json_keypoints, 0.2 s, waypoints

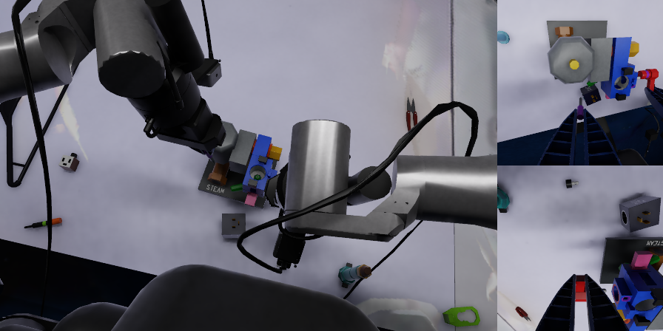R 320 -70 141, 17 -1 -99, 8 100 0, 12. L 353 113 214, -2 -21 -98, -7 -97 22, 8. Camera 127 -17 776, 36 8 -93, 22 -98 0
{"right": {"points": [299.8, -68.4, 259.5, 319.1, -85.8, 141.3, 321.7, -54.4, 141.3]}, "left": {"points": [355.4, 138.6, 331.3, 352.4, 99.1, 217.1, 354.5, 126.6, 211.1]}}

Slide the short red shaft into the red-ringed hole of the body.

{"right": {"points": [300.5, -65.4, 261.3, 320.8, -77.0, 143.2, 322.5, -57.1, 143.2]}, "left": {"points": [355.4, 138.7, 331.1, 352.8, 103.2, 216.0, 354.3, 122.6, 211.7]}}
